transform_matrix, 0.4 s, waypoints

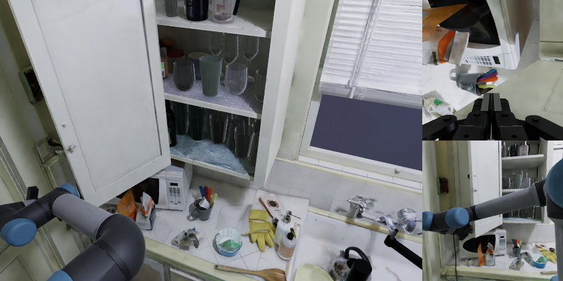R 451 220 378, 45 -79 -42, 21 -36 91, 1. Camera -410 -16 1192, 78 -24 -58, -30 -96 1
matrix: 0.867 0.212 0.451 0.451 0.498 -0.364 -0.787 0.220 -0.003 0.907 -0.421 0.378; gripper: 0.001

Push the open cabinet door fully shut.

matrix: 0.875 0.206 0.439 0.418 0.485 -0.367 -0.794 0.198 -0.003 0.907 -0.421 0.379; gripper: 0.000
